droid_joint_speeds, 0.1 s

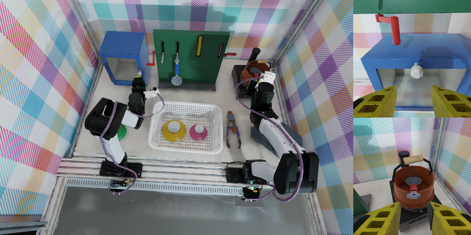R joints 5 68 39 14 20 6, 390 -329 242, 93 -27 -24, -27 -96 0, 33. L joints -16 101 28 75 -22 91, 428 249 165, 99 11 2, 2 0 -100, 40. Camera -182 30 944, 46 2 -89, 5 -100 0

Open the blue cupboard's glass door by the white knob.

[0.00, 0.00, 0.00, 0.00, 0.00, 0.00, 0.64, 0.14, 0.24, 0.41, -0.16, 0.12, -0.01, 0.55]
